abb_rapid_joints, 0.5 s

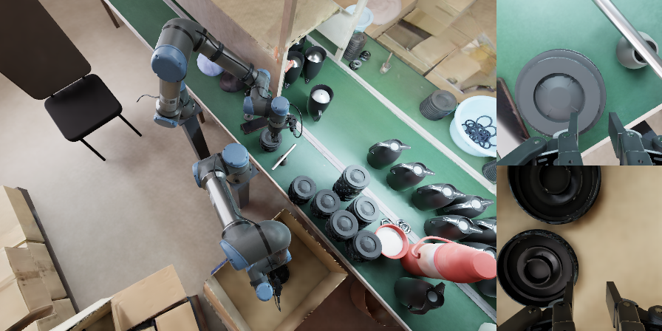R joints -195 -155 -101 -16 91 -66, -272 -767 -202, 2 3 -100, -63 -78 -3, 32. L joints -140 -109 -110 -52 91 -15, 251 -243 158, 1 2 -100, -58 -81 -2, 30. Camera -242 -622 1361, 23 27 -94, 76 -65 0
T_ROB_R: MoveAbsJ [-194.8,-154.9,-101.3,-15.7,90.7,-66.5], vmax, fine, tool0;
T_ROB_R: g_MoveTo 31.6;
T_ROB_L: MoveAbsJ [-139.9,-108.9,-110.0,-51.5,91.3,-14.9], vmax, fine, tool0;
T_ROB_L: g_MoveTo 30.0;

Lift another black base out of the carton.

T_ROB_R: MoveAbsJ [-195.3,-163.6,-99.1,-9.7,90.5,-66.3], vmax, fine, tool0;
T_ROB_R: g_MoveTo 31.4;
T_ROB_L: g_MoveTo 30.6;
